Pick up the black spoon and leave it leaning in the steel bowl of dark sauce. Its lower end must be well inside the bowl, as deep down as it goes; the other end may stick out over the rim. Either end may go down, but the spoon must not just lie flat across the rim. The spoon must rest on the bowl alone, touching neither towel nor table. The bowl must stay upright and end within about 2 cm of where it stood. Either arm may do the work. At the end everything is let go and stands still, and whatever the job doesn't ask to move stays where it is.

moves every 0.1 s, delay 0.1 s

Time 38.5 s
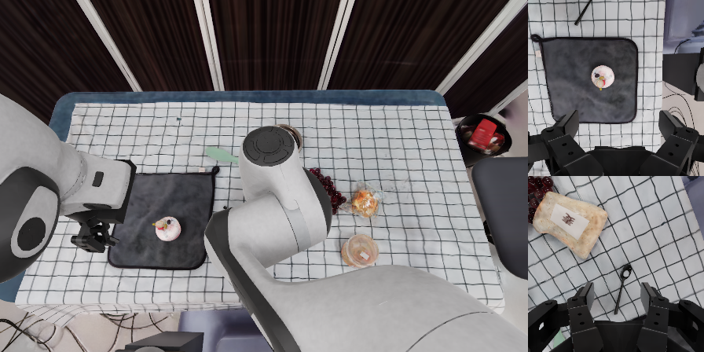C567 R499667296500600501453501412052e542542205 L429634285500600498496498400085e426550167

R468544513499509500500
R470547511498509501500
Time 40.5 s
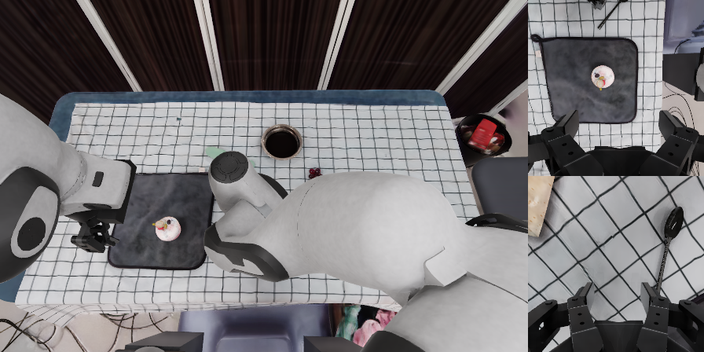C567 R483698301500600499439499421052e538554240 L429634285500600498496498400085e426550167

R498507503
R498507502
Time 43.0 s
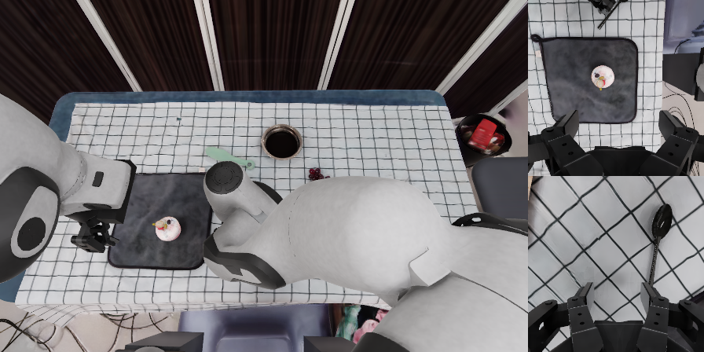C567 R480700297500600500435500424052e536554240 L429634285500600498496498400085e426550167

R499497472500504500500
R499498475500503500500
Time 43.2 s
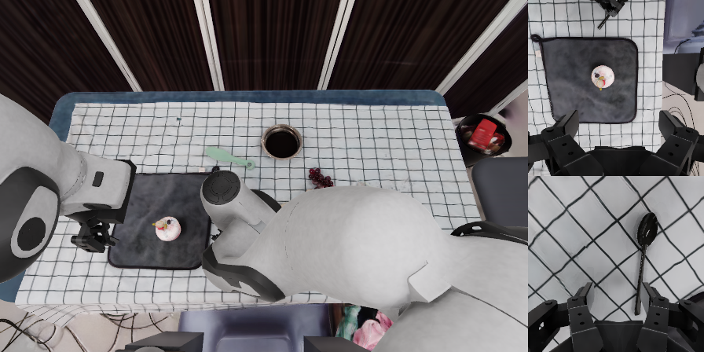C567 R480700292500600500434500425052e535553238 L429634285500600498496498400085e426550167

R499498479
R499498482500502501500
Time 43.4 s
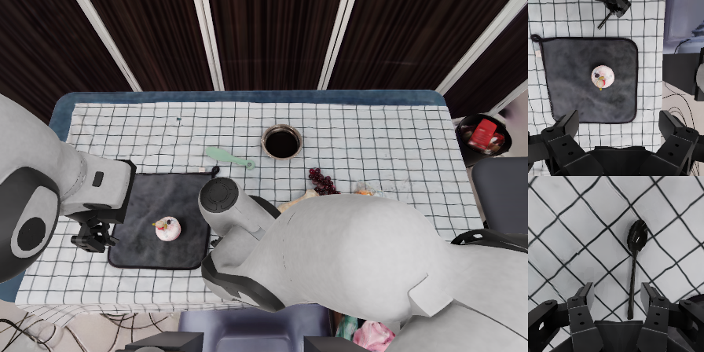C567 R479700289501600500433501426052e535552236 L429634285500600498496498400085e426550167

R499499484
R499499485499503501500
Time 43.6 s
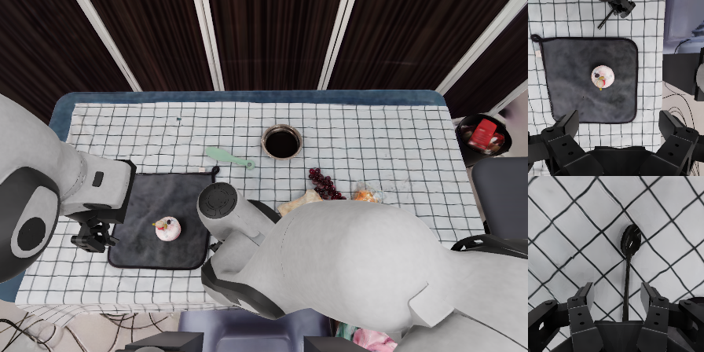C567 R479700287501600500433501426052e535552235 L429634285500600498496498400085e426550167

R499499485
R498499485
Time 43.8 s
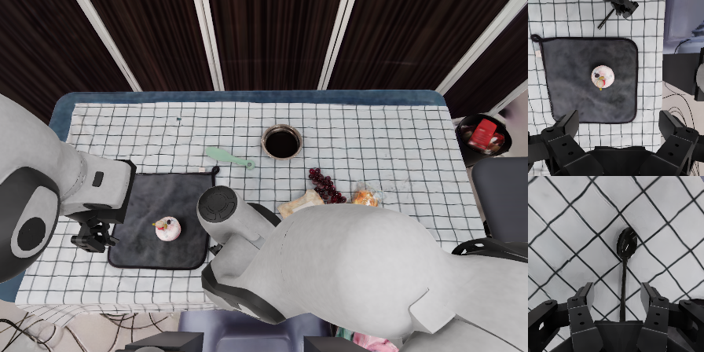C567 R479700286501600501432501427052e535551234 L429634285500600498496498400085e426550167

R498498488
R498498490
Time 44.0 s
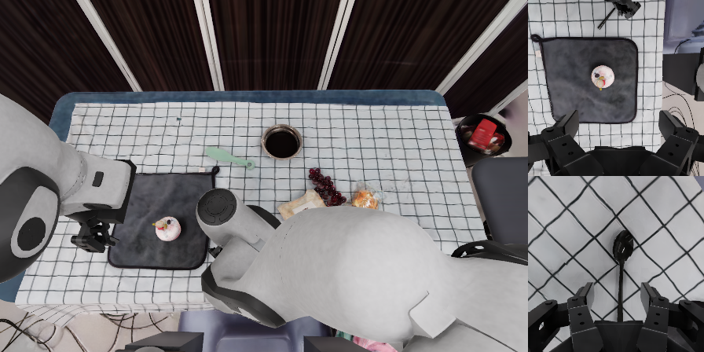C567 R479700284501600500432501427052e534551234 L429634285500600498496498400085e426550167

R499498493
R499499494
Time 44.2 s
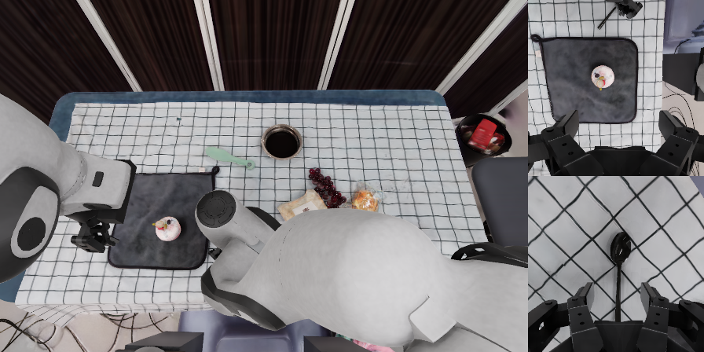C567 R479700284501600500432501427052e534551233 L429634285500600498496498400085e426550167

R499499494
R499499494
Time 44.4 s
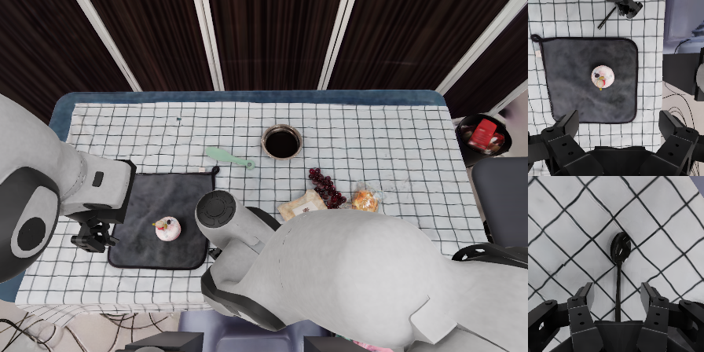C567 R479700284501600501432501427052e534551233 L429634285500600498496498400085e426550167

R499499495
R499499496
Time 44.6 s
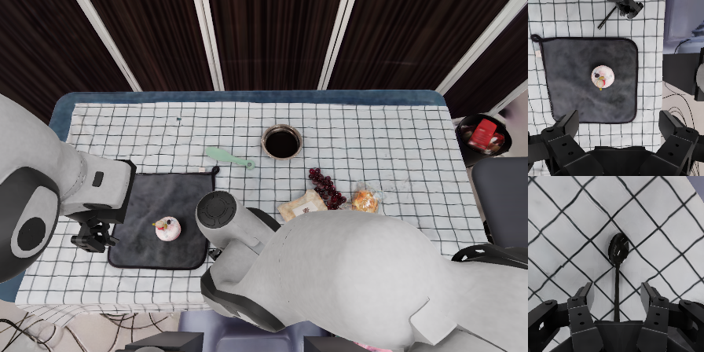C567 R479700283501600500431500428052e534551233 L429634285500600498496498400085e426550167

hold
hold
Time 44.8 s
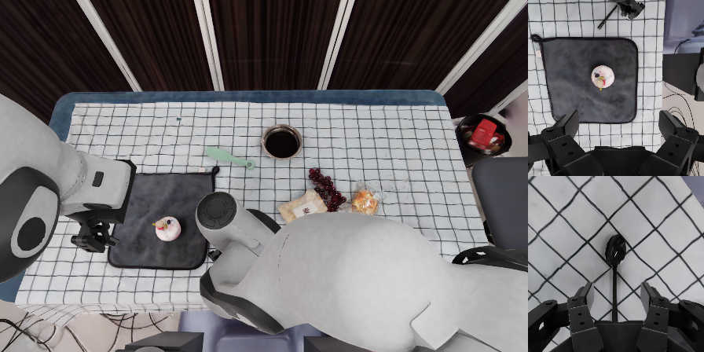C567 R478700282500600500430500428052e534551233 L429634285500600498496498400085e426550167

hold
hold
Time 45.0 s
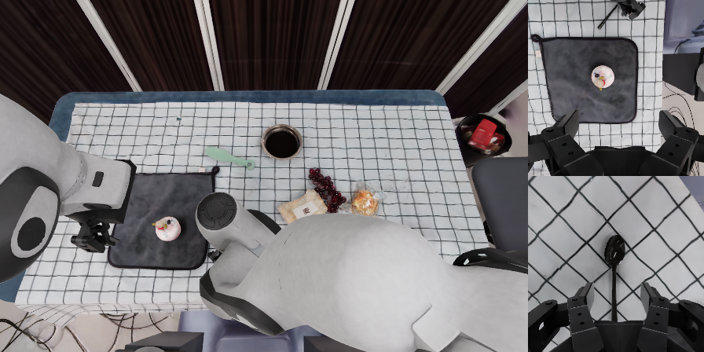C567 R478699282500600500430500429052e535550232 L429634285500600498496498400085e426550167

hold
R499503502500500500483
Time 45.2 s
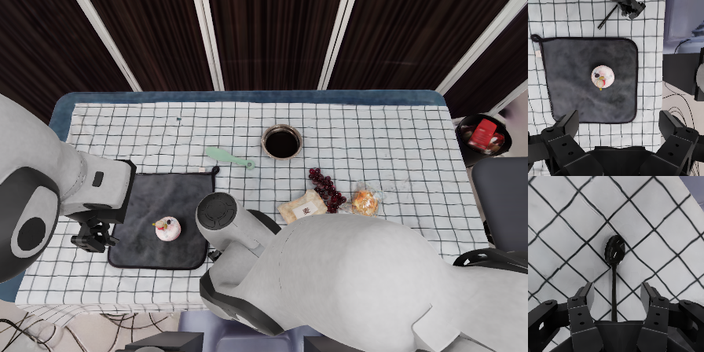C567 R478699282500600500430500428052e535550232 L429634285500600498496498400085e426550167

R498505504500500500483
R498506504500500500483
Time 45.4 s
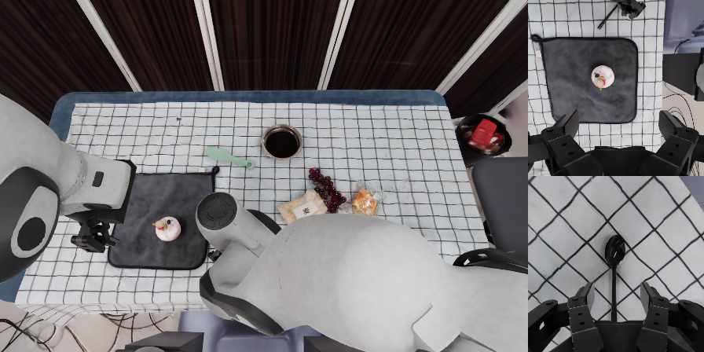C567 R478699282500600500430500428044e535550232 L429634285500600498496498400085e426550167

R498509505
R497512506
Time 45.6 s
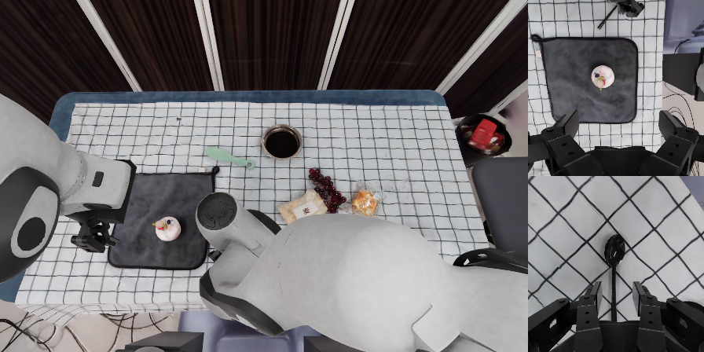C567 R478699282500600500431500428035e534550232 L429634285500600498496498400085e426550167

R497513507
R497516507500501500500
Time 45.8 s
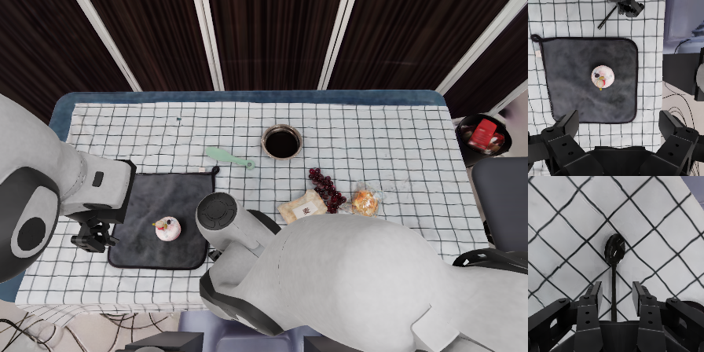C567 R478699282500600500431500428034e534550232 L429634285500600498496498400085e426550167

R497518507
R497518506
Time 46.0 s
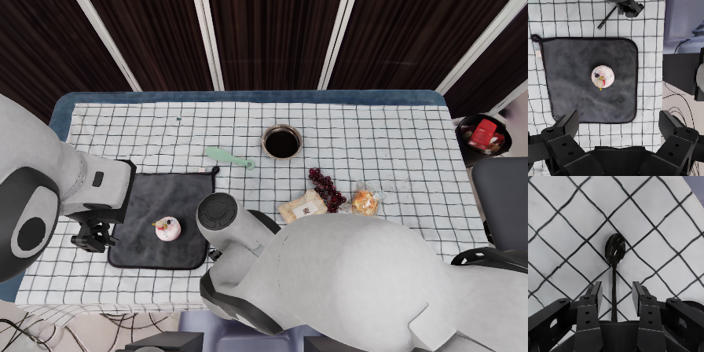C567 R478700283499600500430500428034e534551233 L429634285500600498496498400085e426550167

R497519506
R497520506
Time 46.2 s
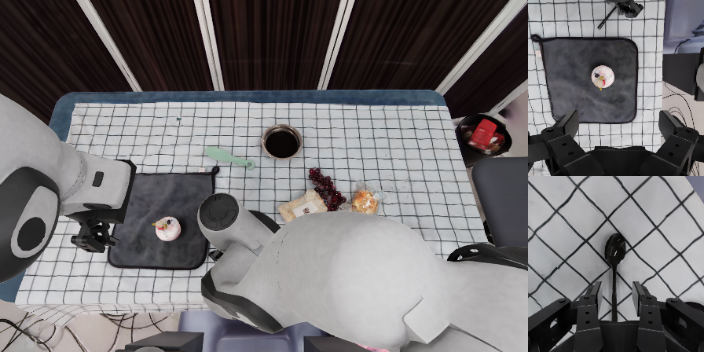C567 R478701283499600500430499428034e534551234 L429634285500600498496498400085e426550167

R497518507
R496519507
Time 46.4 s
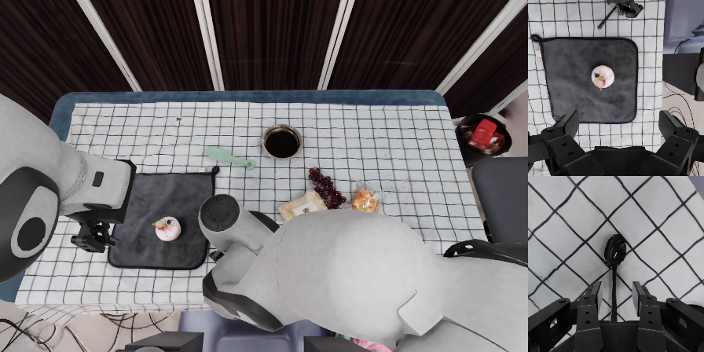C567 R478702282499600500431499428034e533552234 L429634285500600498496498400085e426550167

R496520507
R495518508
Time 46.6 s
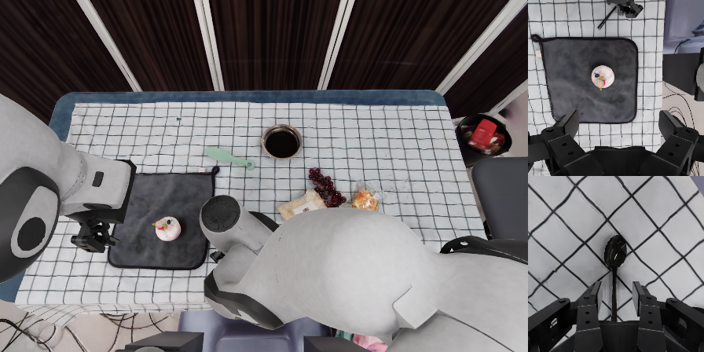C567 R478703282499600500431499428034e533552235 L429634285500600498496498400085e426550167

R495519508
R495519508
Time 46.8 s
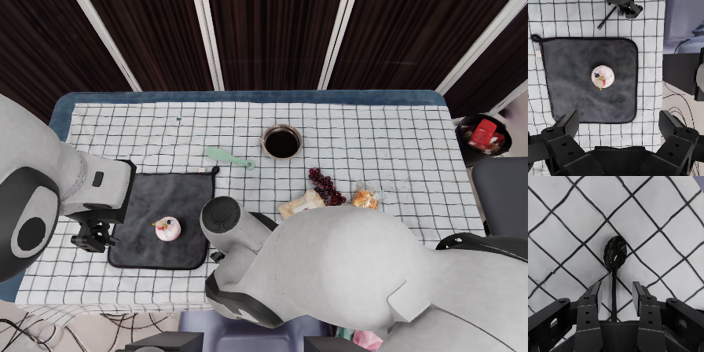C567 R478704282499600500431499428034e533553236 L429634285500600498496498400085e426550167

R496520508
R496520508e486514516
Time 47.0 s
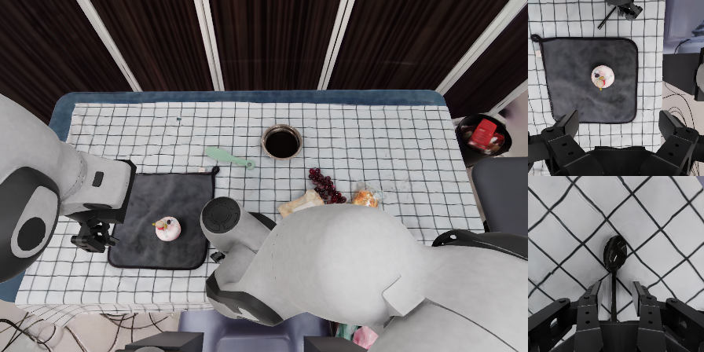C567 R478705282499600500431499428034e532553237 L429634285500600498496498400085e426550167

R496520508e485514515
R495520507
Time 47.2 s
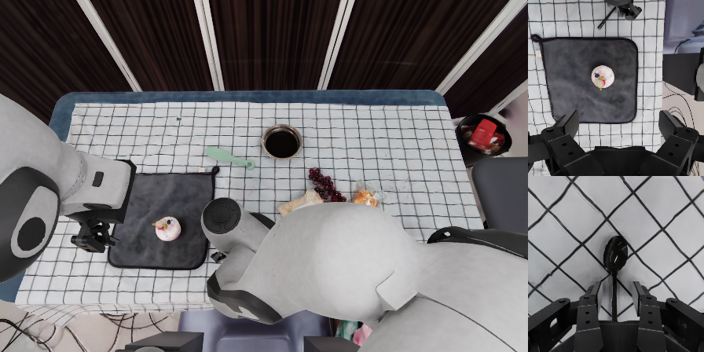C567 R479707282499600500431499428034e531554237 L429634285500600498496498400085e426550167

R495520506
R500500500500500500500
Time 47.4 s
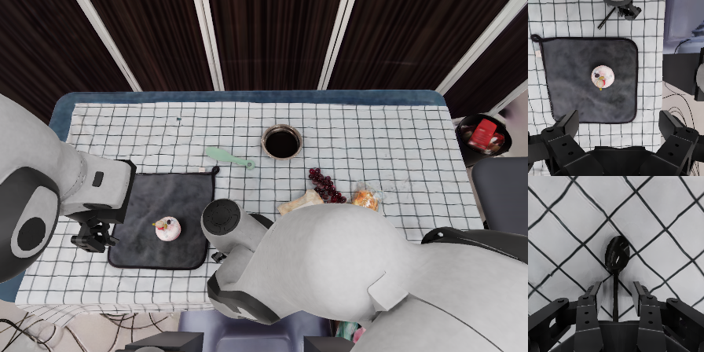C567 R479707283500600501431500428034e530554237 L429634285500600498496498400085e426550167

hold
hold
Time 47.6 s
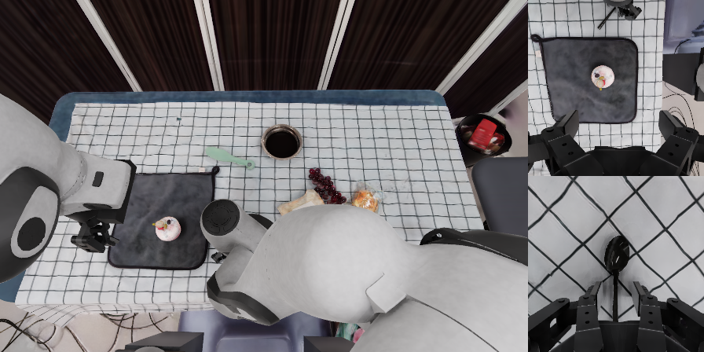C567 R479707283500600501431500428034e530554237 L429634285500600498496498400085e426550167

hold
R501500500500500500466
R501500500500500500466
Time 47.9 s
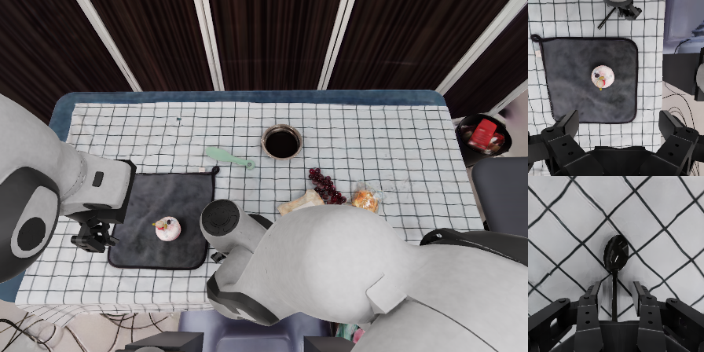C567 R478707282499600501431500427034e530554237 L429634285500600498496498400085e426550167

R501500500500500500467
R502499500500500500482
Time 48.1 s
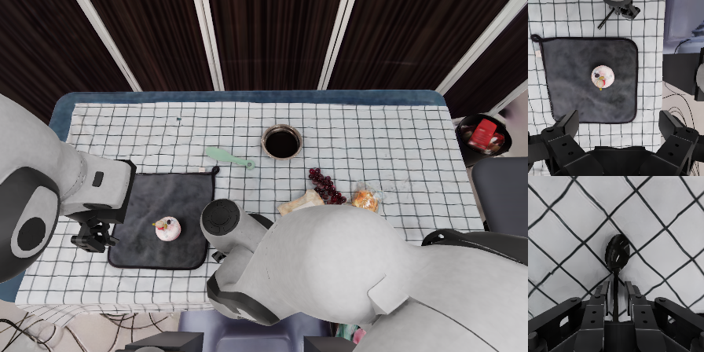C567 R479707283499600501431501428013e530554237 L429634285500600498496498400085e426550167

R502499500499500500493
R502499500499500500492
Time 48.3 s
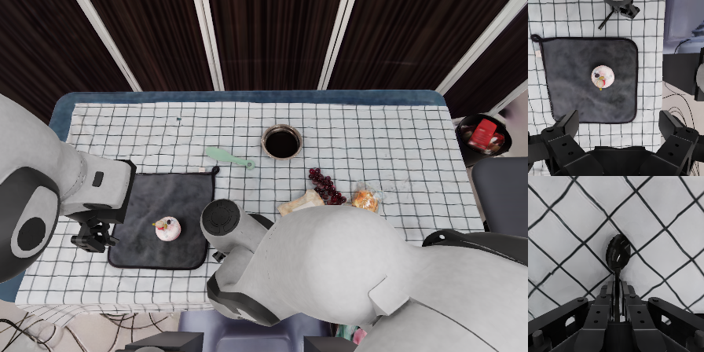C567 R479707283499600501431501428008e530554237 L429634285500600498496498400085e426550167

R502499500500500500492
R503500500
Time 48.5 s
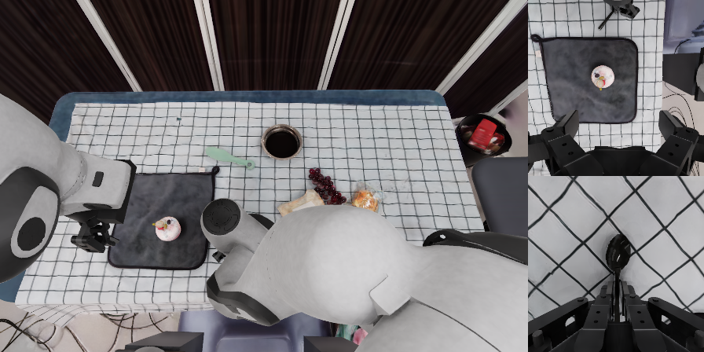C567 R479706283499600501431500428008e530554237 L429634285500600498496498400085e426550167

R502500500
R502500501
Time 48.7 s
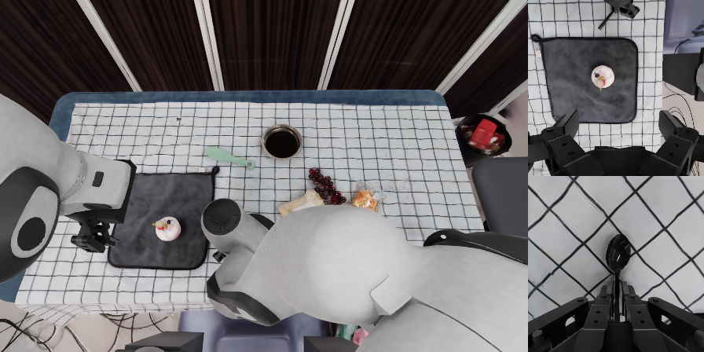C567 R479706283499600501431500428008e531554237 L429634285500600498496498400085e426550167

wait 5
R501486502
R502472504
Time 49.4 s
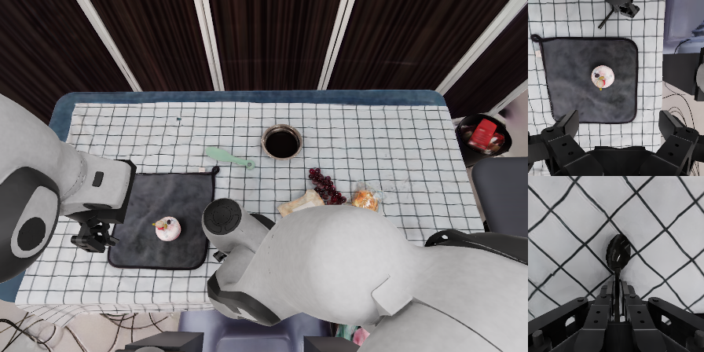C567 R479706283499600501431500428008e531554237 L429634285500600498496498400085e426550167

R506453514
R510439522
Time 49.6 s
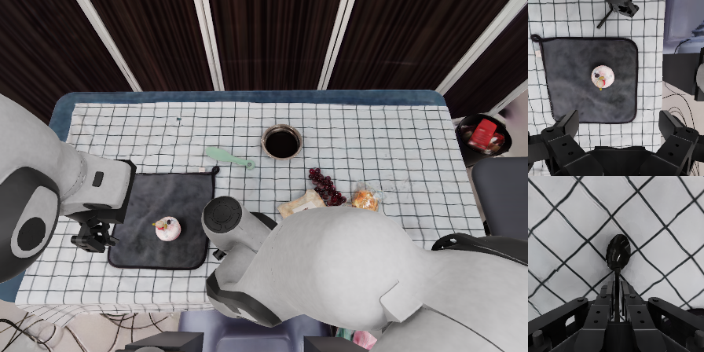C567 R479703284498600501431500428008e532552235 L429634285500600498496498400085e426550167

R515436536
R517439546502500501492
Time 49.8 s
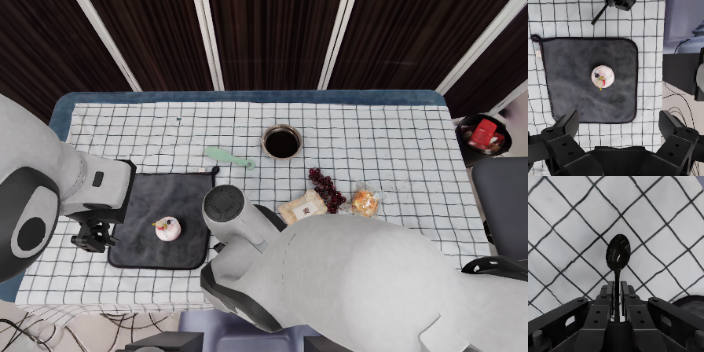C567 R481695288499600502431500427008e535549229 L429634285500600498496498400085e426550167

R515454548502500503492
R511469546501500504492
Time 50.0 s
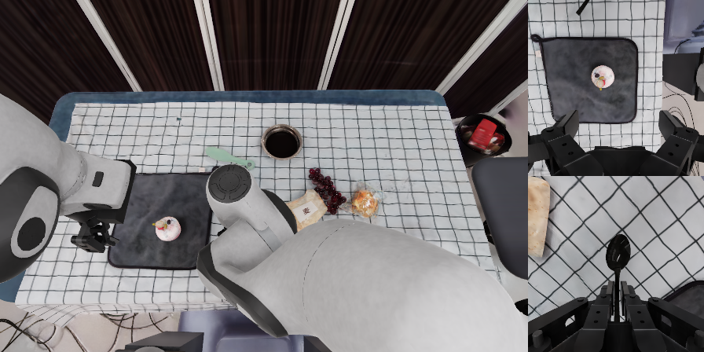C567 R485685295499600504431502427008e538546223 L429634285500600499496498400085e426550167

R509480543500500504492
R503491530499501503492
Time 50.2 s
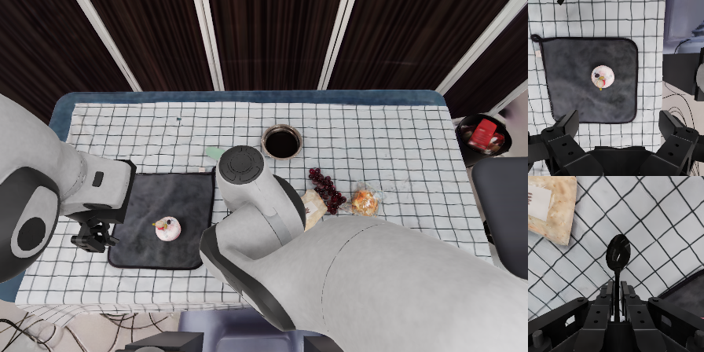C567 R488679302497600507431503427008e540545221 L429634285500600499496498400085e426550167

R503494532499501503492
R503495536499500504492
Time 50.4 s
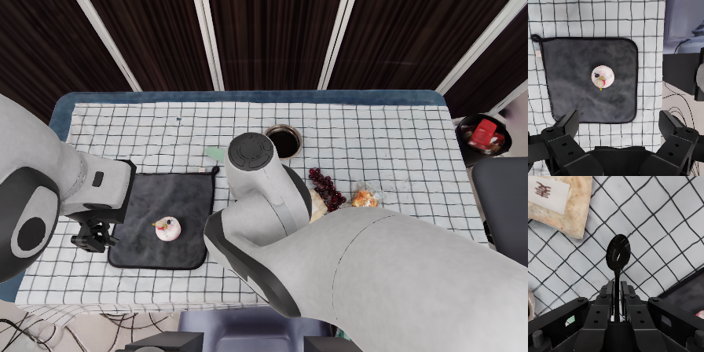C567 R490677307496600509431503428008e541545222 L429634285500600499496498400085e426550167

R504495543499500504492
R502499536498500504492
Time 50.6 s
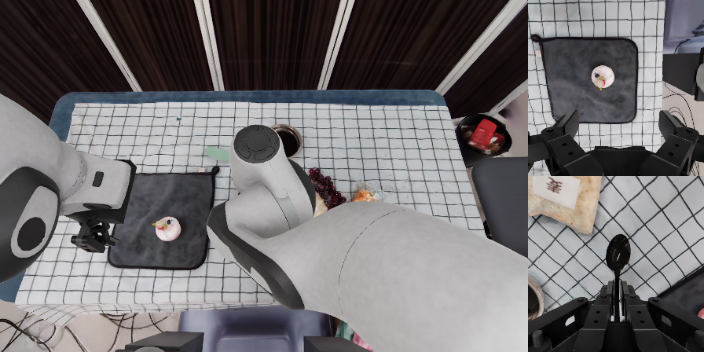C567 R492675311495599510431504427008e542545222 L429634285500600499496498400085e426550167

R503503539498500504492
R502506542498500505492
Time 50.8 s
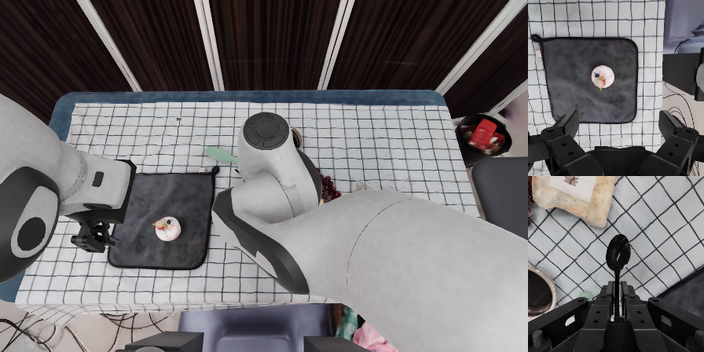C567 R494673317494599512431504428008e542546224 L429634285500600499496498400085e426550167

R504506547499500505492
R501507540499500504492
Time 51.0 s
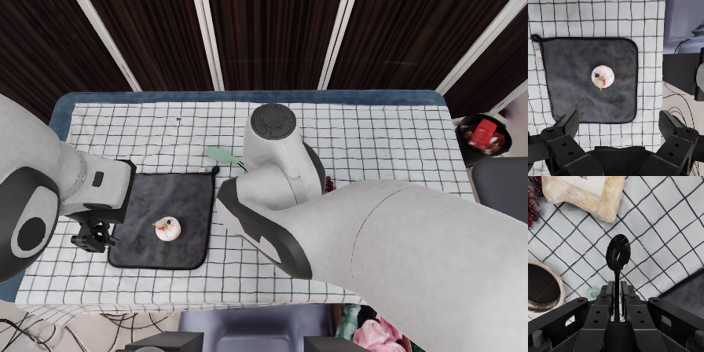C567 R496672321492599512431504427008e543546226 L429634285500600499496498400085e426550167

R502509542499501505492
R502510544499500505492
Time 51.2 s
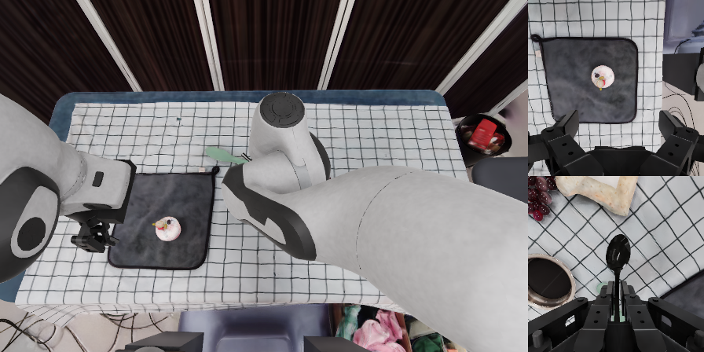C567 R498672327491599513431504428008e543547229 L429634285500600499496498400085e426550167

R503510550500500506492
R501510542500500505492
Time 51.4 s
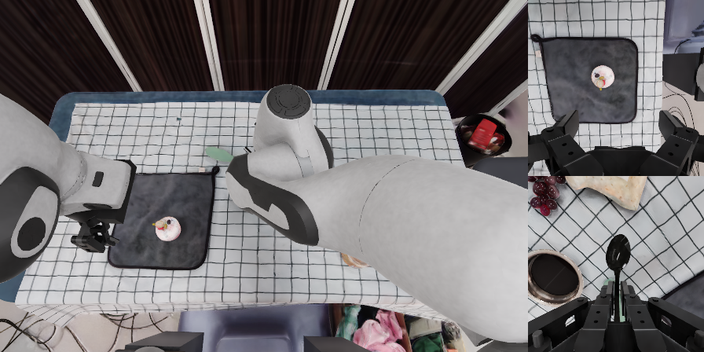C567 R500672332490598514431503427008e544549232 L429634285500600499496498400085e426550167

R502514544500500505492
R502516546501500505492
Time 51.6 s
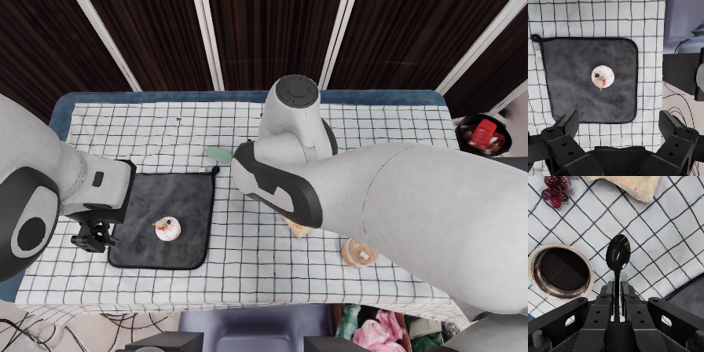C567 R502672337489598515431503427008e545550235 L429634285500600499496498400085e426550167

R503518551501500506492
R501517543501501505492
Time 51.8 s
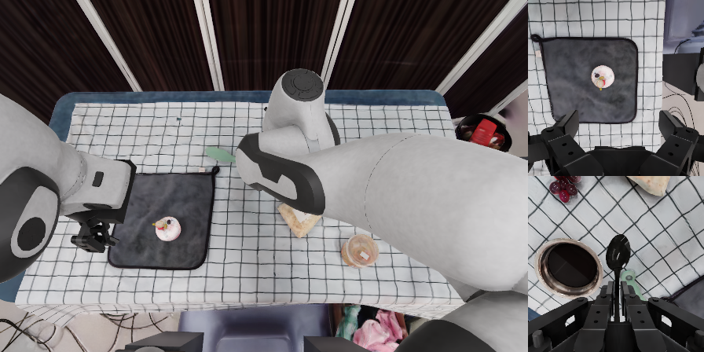C567 R504673342487598516431503427008e545552238 L429634285500600499496498400085e426550167

R502521545501501505492
R502524546501500506492
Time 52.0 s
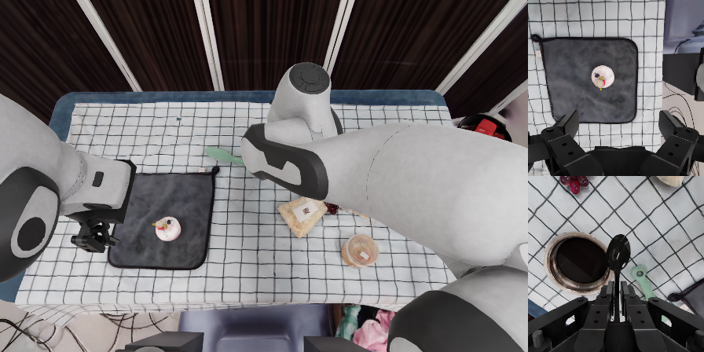C567 R506674348486597517431503428008e546554242 L429634285500600499496498400085e426550167

R502525548501500506492
R501523542501500505492
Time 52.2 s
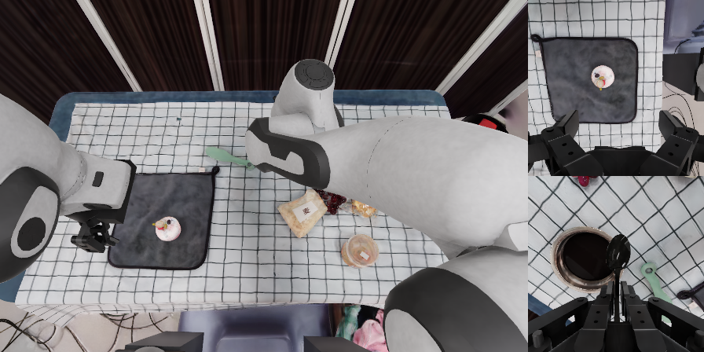C567 R507676353484597518431503428008e547556246 L429634285500600499496498400085e426550167

R499526537501500505492
R497526531500500504492
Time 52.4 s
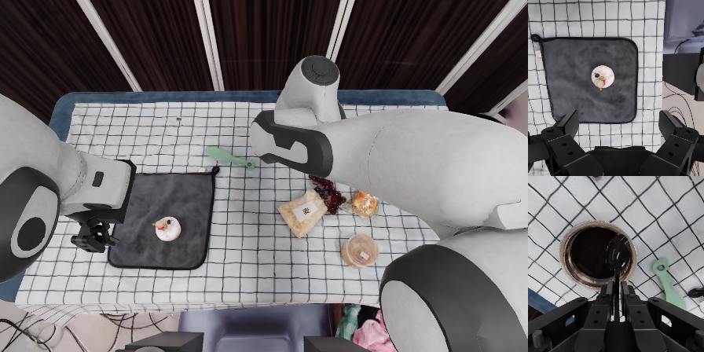C567 R509678358483597519431503428008e548559250 L429634285500600499496498400085e426550167

R496526527500500504492
R495524524500500503492
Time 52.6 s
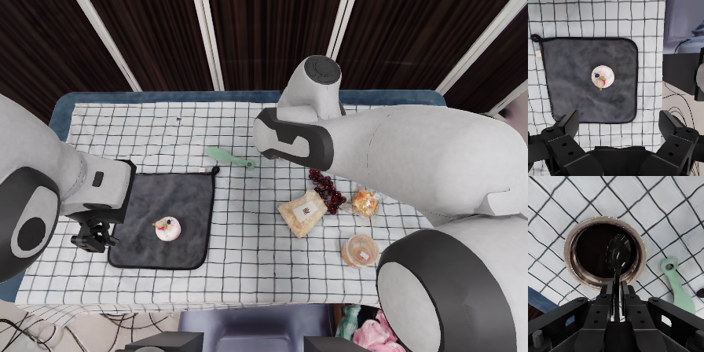C567 R510680361482596520431502427008e549561253 L429634285500600499496498400085e426550167

R495522522500500503492
R496520519
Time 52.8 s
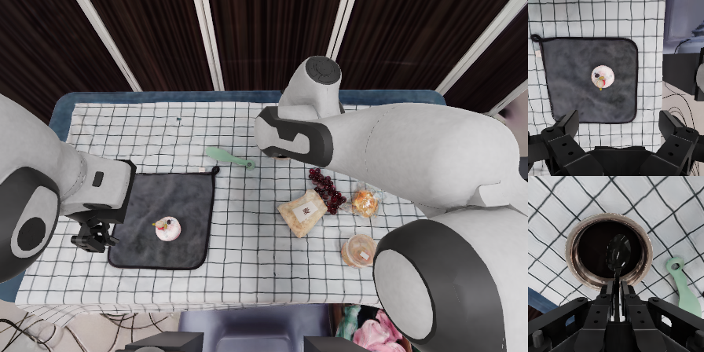C567 R510683363482596520431502427008e549563255 L429634285500600499496498400085e426550167

R496518518
R497517517
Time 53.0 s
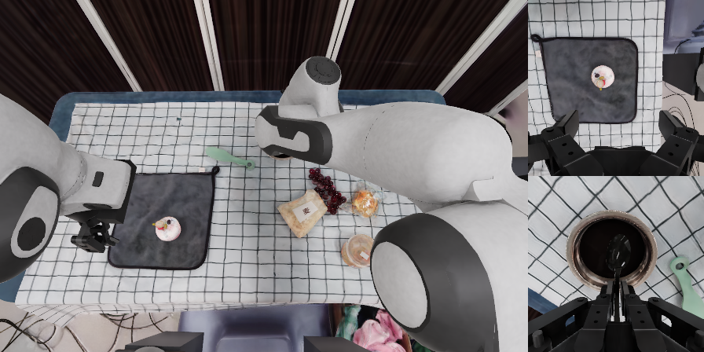C567 R510684365481596520431502427008e549565256 L429634285500600499496498400085e426550167

R497517517
R497517516500501502492
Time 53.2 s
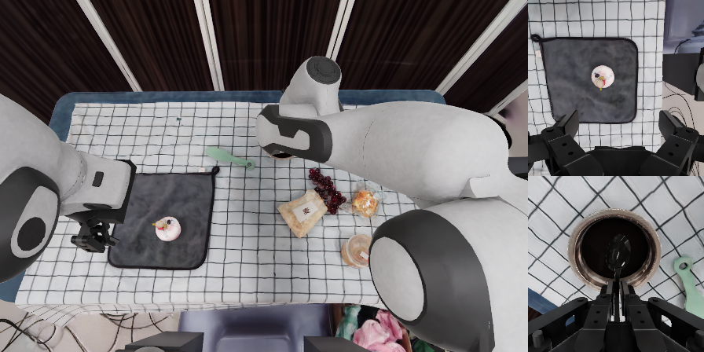C567 R511685366481596520431502427008e549566257 L429634285500600499496498400085e426550167

R496516514
R495514512
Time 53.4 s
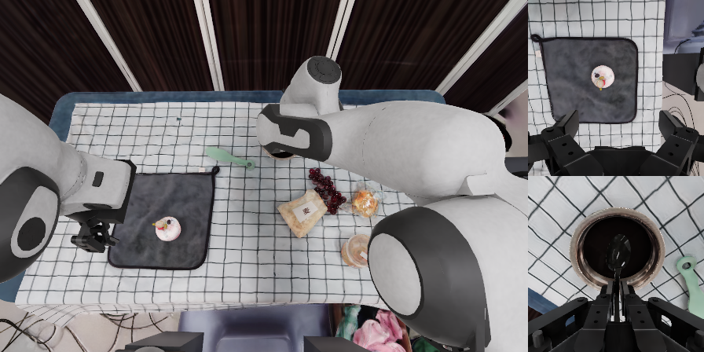C567 R511686367481596520431502428008e550567258 L429634285500600499496498400085e426550167

R495513511
R495511510
